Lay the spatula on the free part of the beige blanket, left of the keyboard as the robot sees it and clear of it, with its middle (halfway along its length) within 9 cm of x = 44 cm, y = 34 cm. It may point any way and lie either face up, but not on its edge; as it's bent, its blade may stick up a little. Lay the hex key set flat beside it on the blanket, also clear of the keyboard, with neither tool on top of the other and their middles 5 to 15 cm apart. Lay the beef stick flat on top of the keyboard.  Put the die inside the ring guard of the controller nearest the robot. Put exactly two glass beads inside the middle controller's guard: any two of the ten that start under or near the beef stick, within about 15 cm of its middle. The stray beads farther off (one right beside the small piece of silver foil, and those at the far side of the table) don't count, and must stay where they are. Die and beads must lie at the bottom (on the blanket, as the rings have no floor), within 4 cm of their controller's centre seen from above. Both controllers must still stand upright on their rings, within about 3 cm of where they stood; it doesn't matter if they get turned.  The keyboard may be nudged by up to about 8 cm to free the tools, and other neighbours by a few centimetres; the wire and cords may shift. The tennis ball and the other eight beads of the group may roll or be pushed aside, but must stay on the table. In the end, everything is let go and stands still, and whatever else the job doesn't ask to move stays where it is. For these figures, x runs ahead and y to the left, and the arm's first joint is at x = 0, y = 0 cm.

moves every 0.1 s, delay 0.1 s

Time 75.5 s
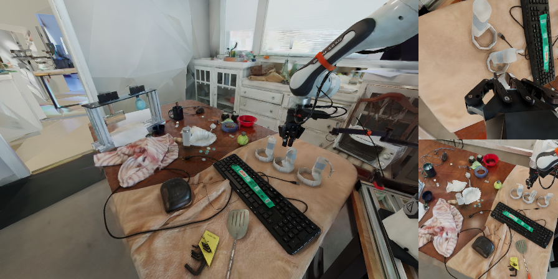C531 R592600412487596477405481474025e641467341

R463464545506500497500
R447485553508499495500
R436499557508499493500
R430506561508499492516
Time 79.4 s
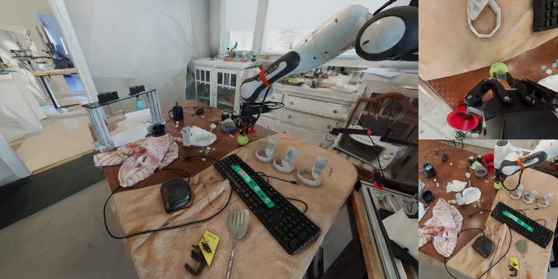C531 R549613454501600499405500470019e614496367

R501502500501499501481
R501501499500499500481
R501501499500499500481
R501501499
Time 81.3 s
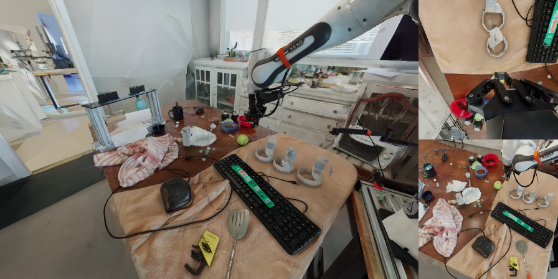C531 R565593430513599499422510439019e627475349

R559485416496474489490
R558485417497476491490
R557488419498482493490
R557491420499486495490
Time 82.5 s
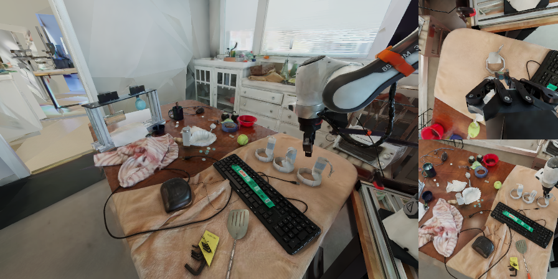C531 R600596380526596499446514417019e655462316

R495493503502503502490
R495493504502503501490
R496493503502503501490
R496494502
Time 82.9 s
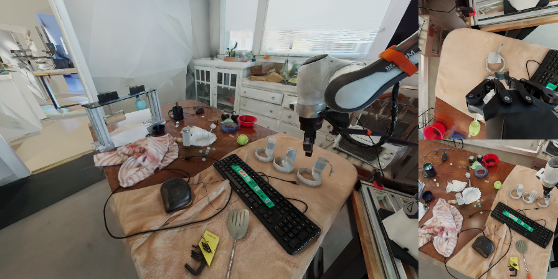C531 R600595380525597500445515418019e656462315

R497496502
R499498502
hold
hold
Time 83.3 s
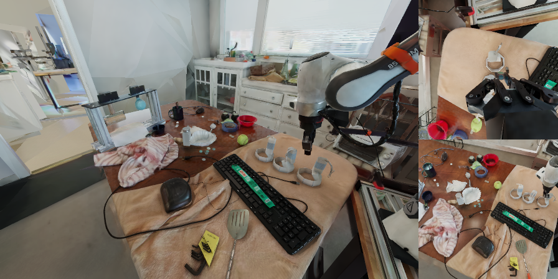C531 R599594381524597501444515419019e656462314

hold
hold
hold
hold
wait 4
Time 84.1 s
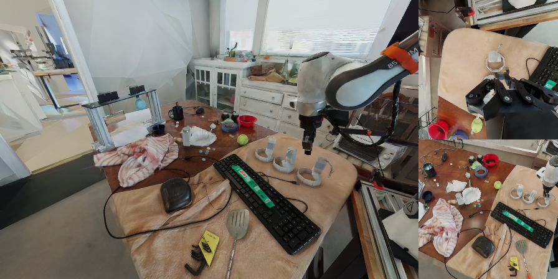C531 R599594381525597501444515419019e656462314

hold
hold
hold
hold
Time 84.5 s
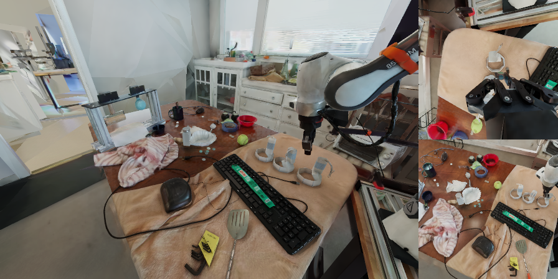C531 R599594381525597501444515419019e656462315

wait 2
R503511500500499500490
R506523500500498501490
R510540500
R512554501500498502490
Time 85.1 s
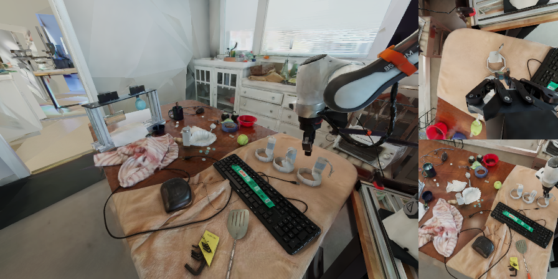C531 R600597381526597501445515418019e654462318

R514560500
R514562500
R512554500
R509546500
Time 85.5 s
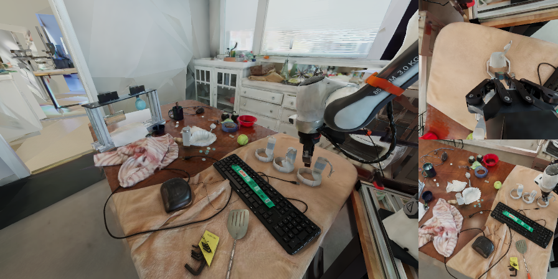C531 R605615381527596501447515416019e646463327

R506535500
R503527500501501503490
R501516500501501503490
R499509500501502503490
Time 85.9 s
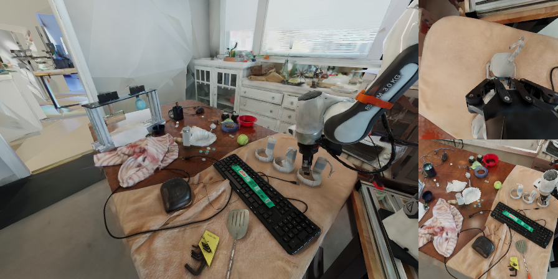C531 R607623381527596500448515416019e641465333

R498504500502502503490
R498502501502502503490
R498502501502502503514
R498503501501502503508
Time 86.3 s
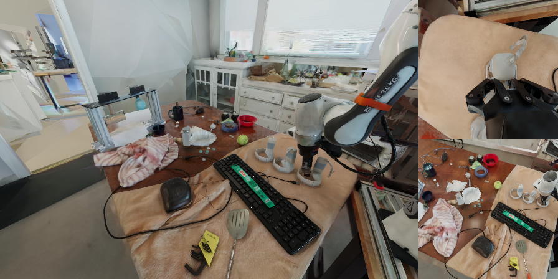C531 R607623381527596501447515416019e640466335

R499503500501501503508
R500502498
R500502497
R501501497
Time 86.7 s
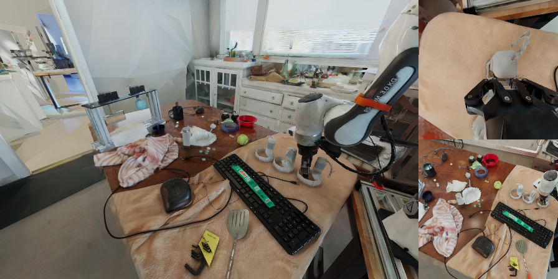C531 R607624382525597501446515417027e640466335

R501501497
R500500498
hold
hold
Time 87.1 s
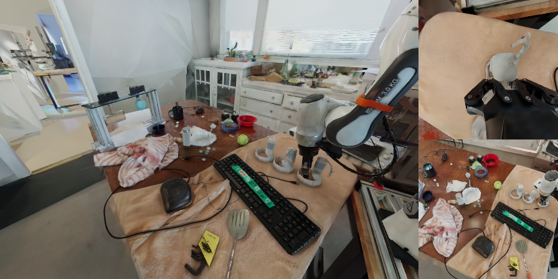C531 R607624381524597501446514417027e640466335

hold
hold
hold
hold
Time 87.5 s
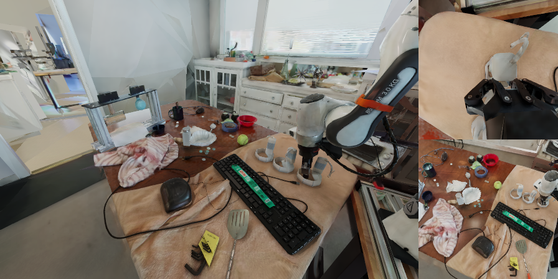C531 R607624381524597501446514417027e640466335

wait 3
R498489500
R496479500
R494468499
R493460497
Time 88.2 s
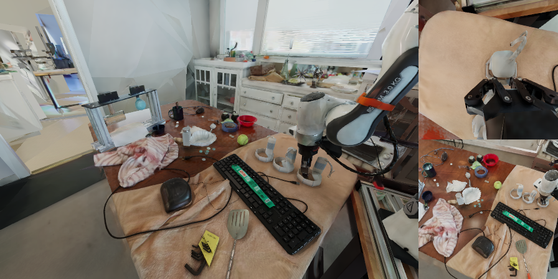C531 R605620382524597503446516418027e643464330

R489445496
R485433495
R480424501497498502500
R476419508497497505500
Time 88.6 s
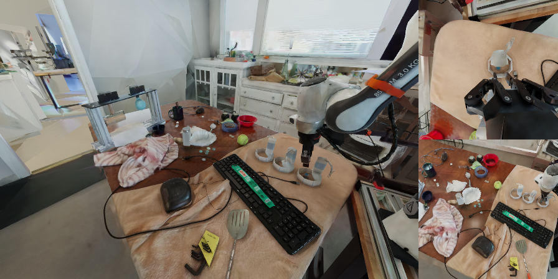C531 R602605384524597504445517418027e650462322

R476431528496496513500
R476445545495495519500
R482464547493495519500
R486478543493495517500
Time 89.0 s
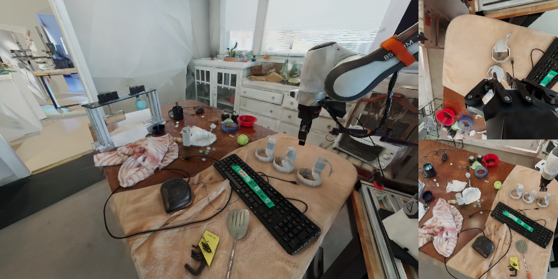C531 R596585395510599505445509417027e658462314

R488490526494496511500
R488499514496496506500
R488504505496497503500
R489506502496497503500
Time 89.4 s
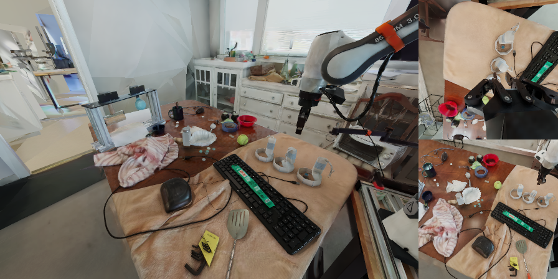C531 R596582401503600503445504416027e660462315

R489505502496497503500
R489505502497497503500
R491504502497498502500
R494503502
